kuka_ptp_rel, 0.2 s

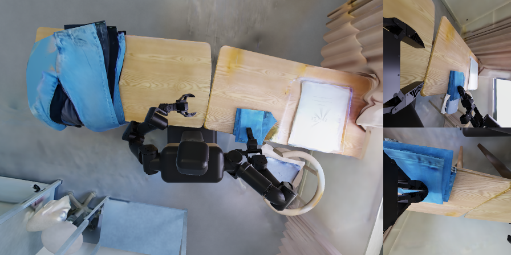R joints 128 -44 -43 -146 38 17 -27, 129 -393 56, 78 5 -62, 62 6 79, 0. L joints -17 33 -31 -147 6 70 -57, 302 -30 135, 6 -80 -59, -100 -7 0, 94. Camera 350 -2 1600, -13 0 -99, 0 -100 0

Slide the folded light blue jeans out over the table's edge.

R: PTP_REL {A1 0.49, A2 0.57, A3 2.03, A4 0.64, A5 1.56, A6 -0.21, A7 -2.25}
